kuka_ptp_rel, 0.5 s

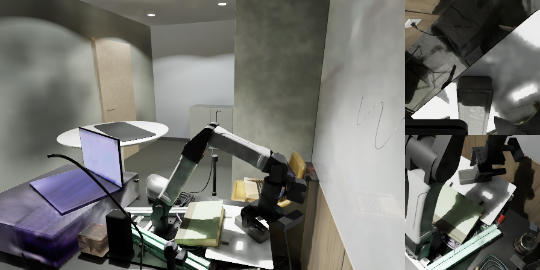R joints 0 119 98 -76 -6 38, 332 46 91, -14 10 -99, -62 -78 0, 74. Camera 367 -680 585, -27 93 -25, 96 28 0

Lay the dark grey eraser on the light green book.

PTP_REL {A1 -0.04, A2 0.37, A3 -1.40, A4 1.75, A5 0.01, A6 -0.04}
GRIP(73.8)
